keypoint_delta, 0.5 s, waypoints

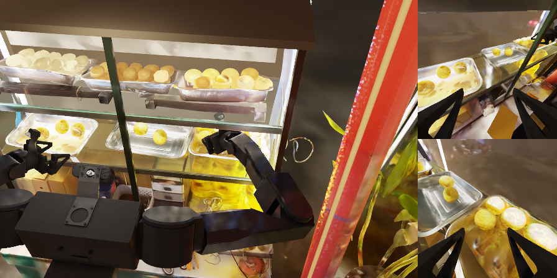R 13 969 1038, -50 48 72, 82 1 57, 78. L -503 913 912, 56 35 75, 80 0 -60, 89. Camera 1036, 0 69 73, 100 0 0

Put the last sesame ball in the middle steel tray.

R490508514514510501494509489 L500500500503500498496500503
